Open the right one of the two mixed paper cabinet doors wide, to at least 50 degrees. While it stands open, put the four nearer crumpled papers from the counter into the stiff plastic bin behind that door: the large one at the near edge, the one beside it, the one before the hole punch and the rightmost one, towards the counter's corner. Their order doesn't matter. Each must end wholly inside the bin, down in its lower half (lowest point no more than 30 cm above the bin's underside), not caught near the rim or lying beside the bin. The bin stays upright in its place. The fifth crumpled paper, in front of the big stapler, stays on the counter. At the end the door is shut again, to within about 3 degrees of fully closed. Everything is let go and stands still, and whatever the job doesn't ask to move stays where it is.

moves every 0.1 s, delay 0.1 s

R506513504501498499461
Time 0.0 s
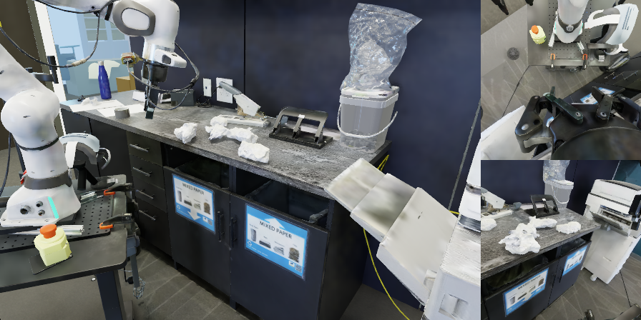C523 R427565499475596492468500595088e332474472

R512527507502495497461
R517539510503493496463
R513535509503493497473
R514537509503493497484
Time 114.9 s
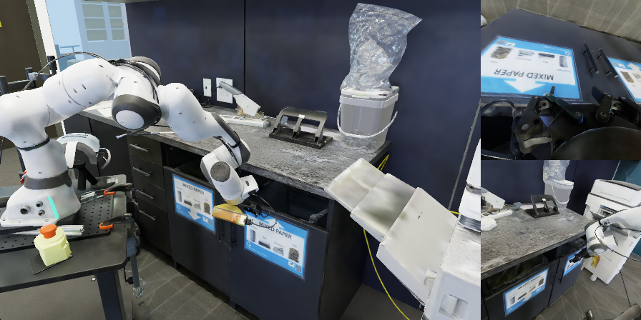C523 R509674532528580554412499547088e432537467

R466445461
R464445461e469441466
R470459474e475455478
R478474486
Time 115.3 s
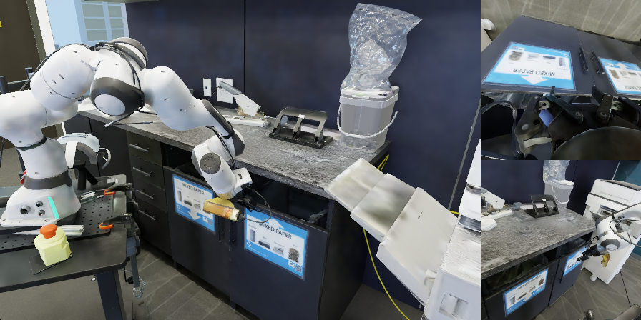C523 R503661521529579554412499548088e426525456

R486486496
R492494502
R496495504
R499495502
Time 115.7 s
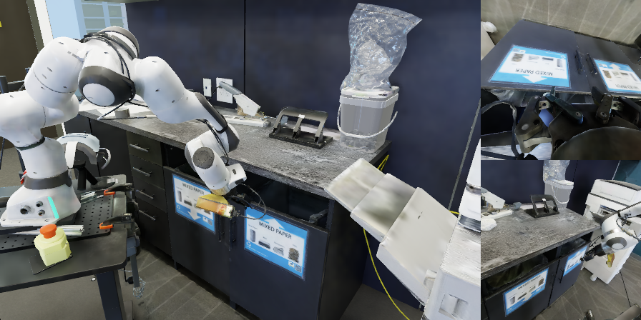C523 R498657519527580554412499547088e423519453

R501495501
R502495500
R501497500
hold
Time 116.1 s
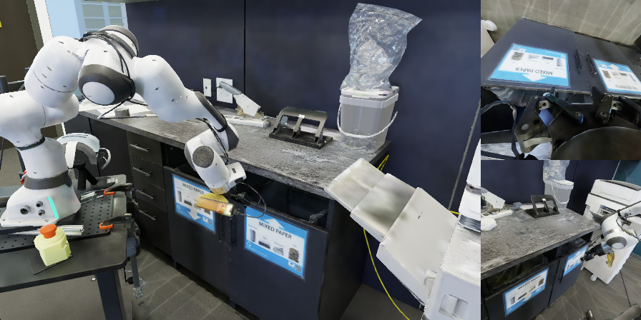C523 R498656519528580554411500546088e422518454

hold
hold
hold
hold
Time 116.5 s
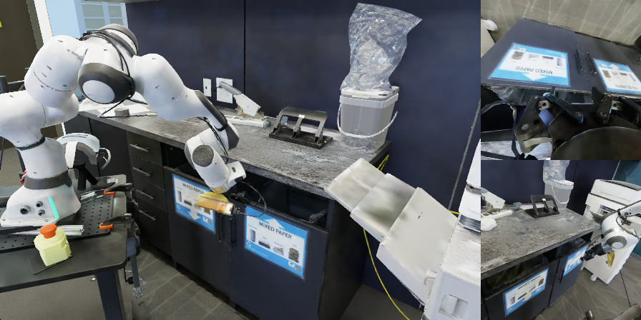C523 R498656519528580554411500546088e422518454

hold
hold
hold
hold
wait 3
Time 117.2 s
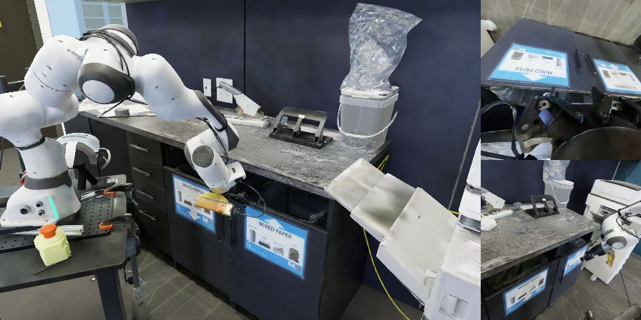C523 R498656519528580554411500546088e422518454

hold
hold
hold
hold
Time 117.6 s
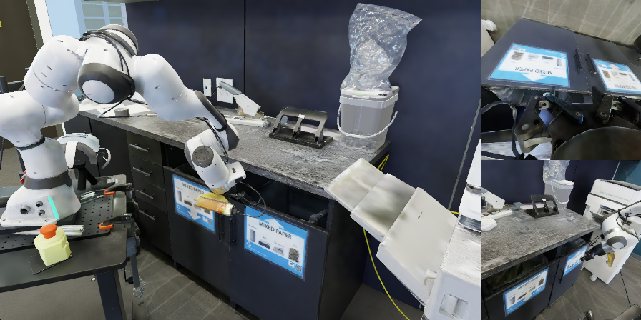C523 R498656519528580554411500546088e422518454

hold
hold
hold
hold
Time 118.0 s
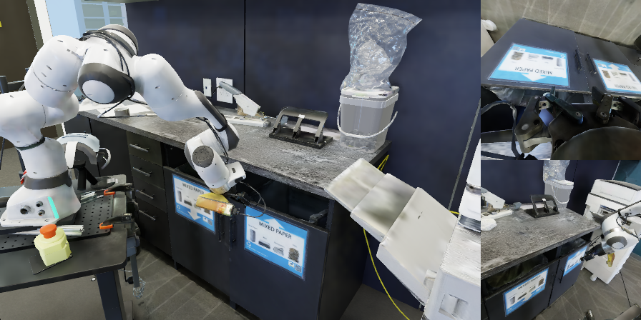C523 R498656519528580554411500546088e422518454

done
